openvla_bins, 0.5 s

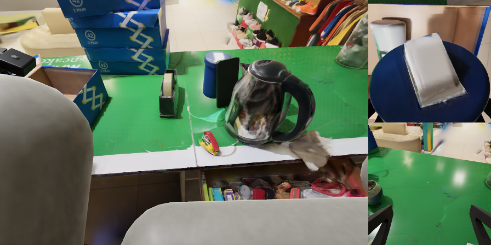R 607 -155 420, -40 -44 80, 91 -30 29, 89. L -398 -57 406, -3 67 75, -6 74 -67, 83. Base. Camera 446, 0 -67 -74

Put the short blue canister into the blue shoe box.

128 128 128 128 128 128 253 107 149 158 128 122 142 216 128 128 128
